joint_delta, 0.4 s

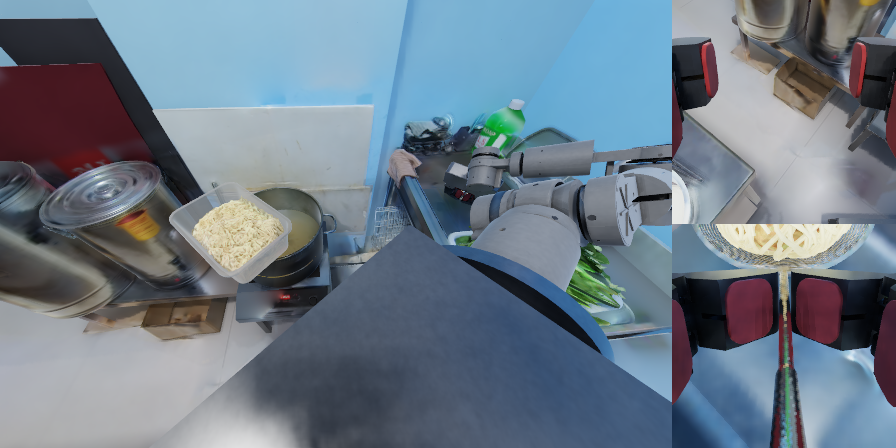R joints 45 -19 101 101 25 -66 -70, 281 -973 195, 9 -60 -79, -99 -14 0, 2. L joints 20 -80 -54 -115 19 -76 -155, 333 493 608, 78 -1 -62, -2 -100 0, 106. Torso joints 513. Base. Head -42 50. Camera 122 -40 876, 48 -44 -76, -67 -74 0

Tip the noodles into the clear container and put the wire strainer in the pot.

R512637569520651437506498 E500500
